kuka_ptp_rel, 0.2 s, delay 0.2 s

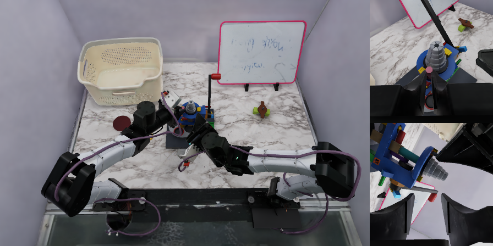R joints 69 77 38 15 37 -100, 258 -17 203, 83 45 -34, 7 52 85, 48. L joints -35 72 34 30 14 2, 315 55 196, 66 -73 -17, -74 -67 0, 10. Camera -168 55 940, 49 -1 -87, -1 -100 1

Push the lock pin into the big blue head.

R: GRIP(49.0)
L: PTP_REL {A1 0.50, A2 -0.08, A3 0.03, A4 -0.31, A5 0.70, A6 0.19}
L: GRIP(0.0)
